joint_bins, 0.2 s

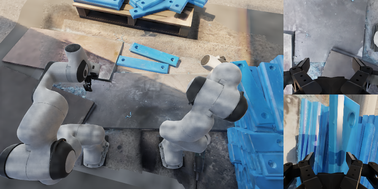R joints -23 2 -11 -131 -85 140 -19, 446 -697 274, 6 -83 -56, 8 -55 83, 64. L joints -1 -41 0 -153 1 111 46, 329 274 311, 0 1 -100, -100 3 0, 85. Camera -172 -43 1160, 45 -1 -89, 1 -100 2

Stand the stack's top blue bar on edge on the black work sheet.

135 125 130 100 75 83 185 192 128 128 128 128 128 128 128 255
